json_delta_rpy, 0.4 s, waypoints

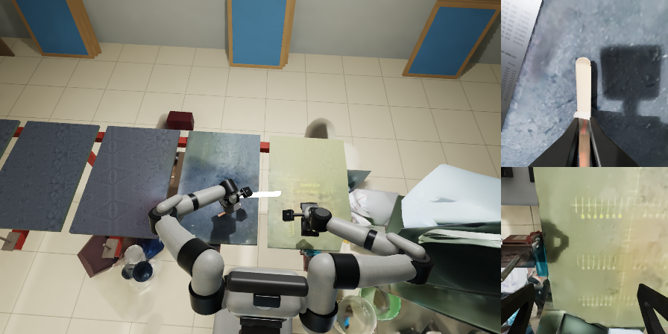R 304 -183 136, 2 1 -100, 100 0 2, 89. L 392 144 31, 1 0 -100, -84 -54 -1, 9. Camera -100 44 1296, 49 1 -87, 5 -100 1

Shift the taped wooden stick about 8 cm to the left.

{"left": {"position": {"x": 0.2, "y": 13.8, "z": -7.0}, "rotation": {"roll": 0.1, "pitch": 0.2, "yaw": 0.1}, "grip": 0.01}}
